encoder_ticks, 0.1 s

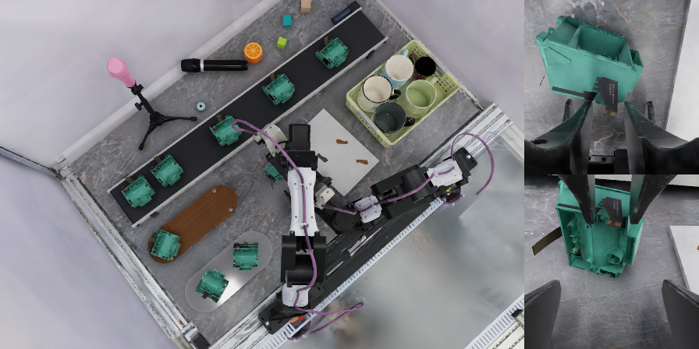R joints 76 137 53 86 70 -4, 262 70 40, 100 9 -1, 9 -100 3, 83. L joints -40 108 83 -52 -14 -44, 305 74 87, 33 4 -94, 10 -100 -1, 23. Camera 138 300 1402, 15 -12 -98, -62 -78 0
2909,3609,2654,3024,2848,2002,83,1597,3282,2993,1461,1887,1550,23

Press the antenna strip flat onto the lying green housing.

2909,3609,2654,3024,2848,2002,83,1594,3222,3000,1457,1885,1548,24
